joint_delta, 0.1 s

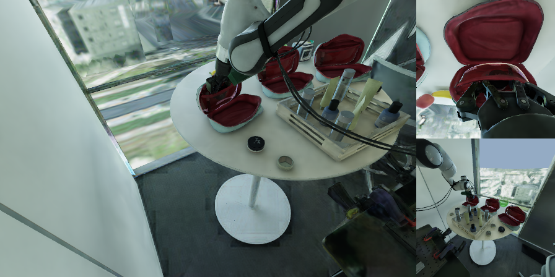R joints 11 49 9 -85 -16 151 17, 757 257 80, 31 7 -95, -23 97 0, 55. Camera 146 562 500, 67 -26 -70, -43 -90 -8

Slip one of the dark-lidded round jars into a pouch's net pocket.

R500506501509503498496459
